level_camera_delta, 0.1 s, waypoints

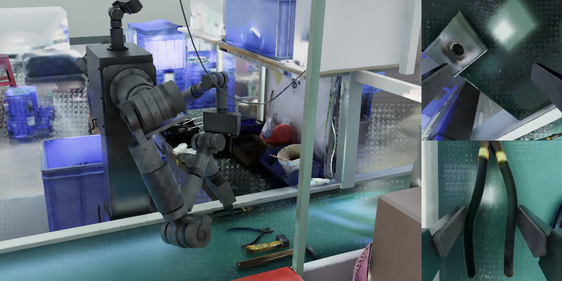R 67 840 1569, 36 92 14, 38 -1 -93, 48. L 46 751 1972, 0 100 -1, 92 0 -39, 80. Camera 871, 0 34 94, 100 0 0

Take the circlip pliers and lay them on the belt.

R493507497500499501457 L500500500500500500500
